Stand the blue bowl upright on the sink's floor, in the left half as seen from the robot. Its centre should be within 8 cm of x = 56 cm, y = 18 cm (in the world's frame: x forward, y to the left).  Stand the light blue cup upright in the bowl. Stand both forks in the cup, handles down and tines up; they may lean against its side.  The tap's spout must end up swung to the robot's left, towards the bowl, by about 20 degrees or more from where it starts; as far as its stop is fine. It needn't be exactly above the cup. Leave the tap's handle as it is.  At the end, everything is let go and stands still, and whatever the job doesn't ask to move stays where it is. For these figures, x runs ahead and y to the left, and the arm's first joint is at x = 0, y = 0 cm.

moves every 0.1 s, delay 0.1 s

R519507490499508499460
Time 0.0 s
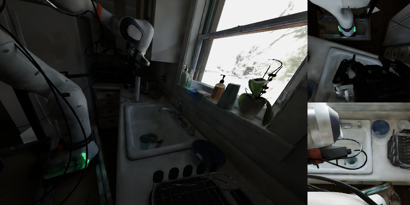C525 R457549396463593494445483582087e394474321

R539514481498516497460
R556521472498523496460
R564525467497527496465
R564527466497528495474
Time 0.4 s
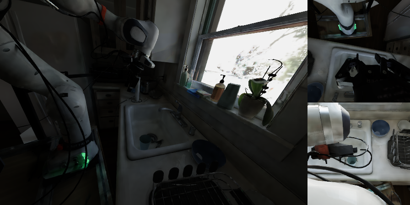C525 R467552391465594499457485589061e396473323

R564527466496528495483
R562527466496527495492
R562526465496527495500
R562525465496528495500
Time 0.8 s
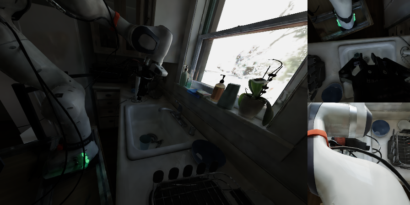C525 R486560381470595507482488598040e400471328

R563525464496528495500
R563523463496528495500
R564522462496527495500
R565521462496527495500
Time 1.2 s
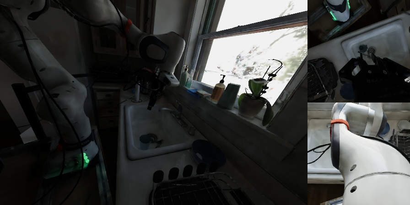C525 R504568371478597513510489599040e408469332

R566521461495527495500
R566522461495527495500
R566523461496528495500
R565524461496528495500
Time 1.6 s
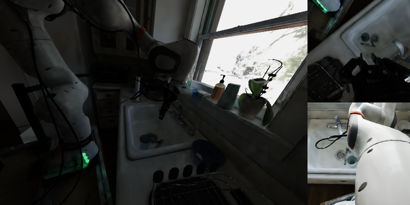C525 R522575360488598515536490593040e418468336

R564524461497528495500
R564525463497528495500
R563526465498528495500
R563528467498528495500
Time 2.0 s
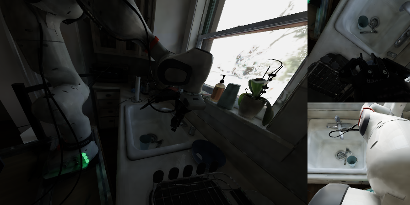C525 R539582349498599513559491580040e431469339

R562530467499528494500
R559533469499527494500
R556535470499527495500
R548531475499523496500
